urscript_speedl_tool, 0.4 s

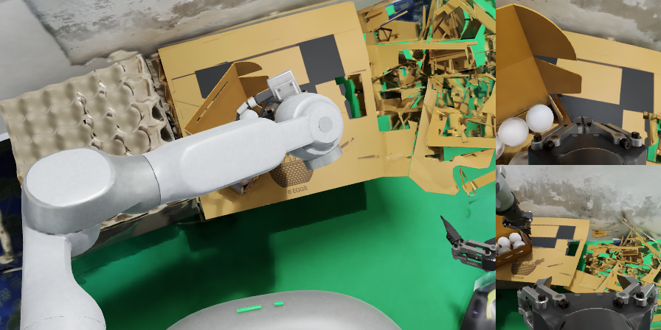R 347 1001 189, -30 60 74, 93 1 37, 97. L 61 1157 411, -9 90 42, 89 -11 43, 0. Camera 1382, 0 97 25, 100 0 0

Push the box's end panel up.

speedl(in_tool([0.000, 0.000, 0.000, 0.00, 0.00, 0.00]), a=5) # right
rq_move(0) # right
speedl(in_tool([-0.006, -0.017, -0.005, 0.00, 0.00, 0.00]), a=5) # left
rq_move(255) # left
